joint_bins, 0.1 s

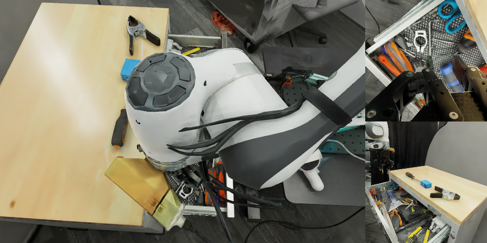R joints 38 18 -7 -115 4 132 152, 506 315 32, -4 0 -100, 84 -54 -3, 29. Camera 483 448 559, 3 -45 -89, -100 -8 1

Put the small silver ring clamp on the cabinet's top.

129 130 128 127 128 131 129 89
